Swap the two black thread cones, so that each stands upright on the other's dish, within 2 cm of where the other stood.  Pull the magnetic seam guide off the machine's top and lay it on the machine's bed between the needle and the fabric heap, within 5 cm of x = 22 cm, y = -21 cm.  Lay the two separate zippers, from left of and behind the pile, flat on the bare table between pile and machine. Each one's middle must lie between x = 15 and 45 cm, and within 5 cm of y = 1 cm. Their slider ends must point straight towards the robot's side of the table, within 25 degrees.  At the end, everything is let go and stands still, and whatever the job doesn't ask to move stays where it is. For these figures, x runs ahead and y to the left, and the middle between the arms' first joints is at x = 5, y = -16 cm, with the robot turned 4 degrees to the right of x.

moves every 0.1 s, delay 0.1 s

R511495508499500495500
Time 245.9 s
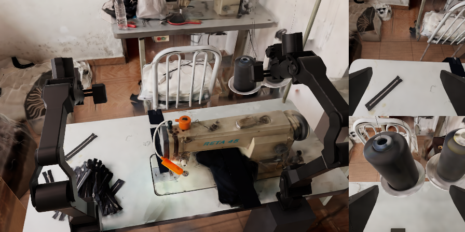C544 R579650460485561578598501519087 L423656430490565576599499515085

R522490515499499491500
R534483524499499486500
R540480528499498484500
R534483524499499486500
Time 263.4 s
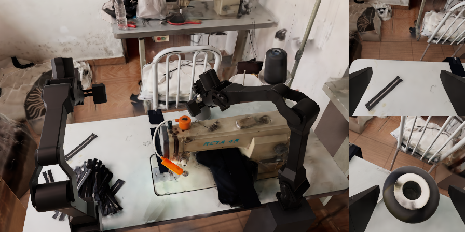C544 R525696472476565572583476550084 L423656430490565575599499515085

R499504501500499500460
R500501500500500500460
R500500500500500500460
R500499500500500500460
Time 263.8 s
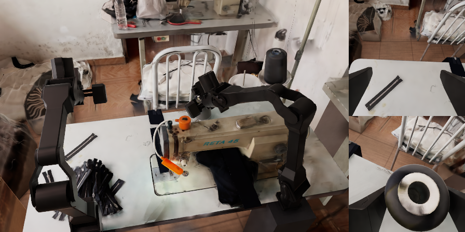C544 R525697472475565571583476551059 L423656430490565575599499515085

R500500500500500500460
R500484499
R501467500
R499459500
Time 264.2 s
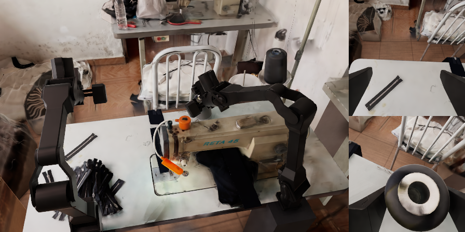C544 R525692472476566571583476551059 L423656430490565575599499515085

R500462501
R500479500
R500492500
hold
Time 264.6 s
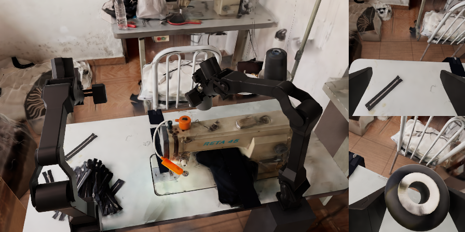C544 R525683472475566571583476551059 L423656430490565575599499515085

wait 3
R498484503
R496470507
R495451508
R495443506500501500490
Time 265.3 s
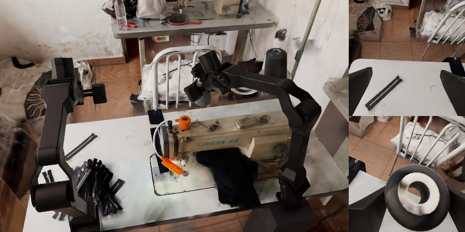C544 R523673474475566571583476551059 L423656430490565575599499515085

R502439502
R508438499500502500490
R521445496
R531451494
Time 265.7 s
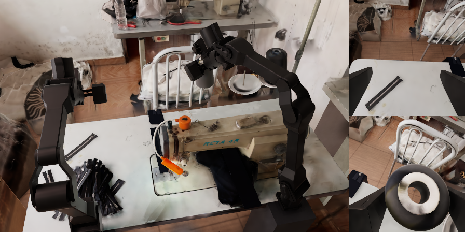C544 R526649474477566572584476549059 L423656430490565575599499515085

R545465496499502500490
R552473497
R556486497
R557493496500501500490
